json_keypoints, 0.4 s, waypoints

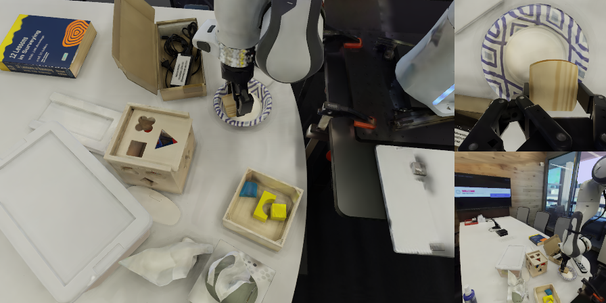R 398 4 68, 0 0 -100, -38 93 0, 63. Camera 385 441 679, 4 -44 -90, -100 -7 -1
{"arm": {"points": [398.0, 3.9, 187.9, 414.2, -34.7, 68.0, 382.6, 42.3, 67.8]}}

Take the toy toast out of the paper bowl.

{"arm": {"points": [423.5, 80.6, 206.8, 426.6, 58.5, 86.9, 419.7, 101.5, 86.7]}}
